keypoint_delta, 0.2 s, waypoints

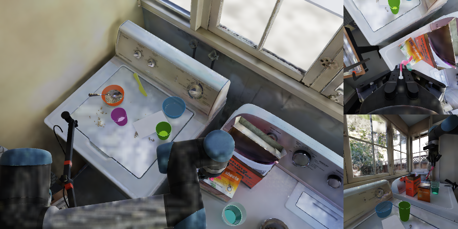R 122 893 232, 2 100 0, 91 -2 41, 6. Camera 1227, 0 89 46, 100 0 0

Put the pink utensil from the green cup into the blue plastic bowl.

R418518589537499517528494511
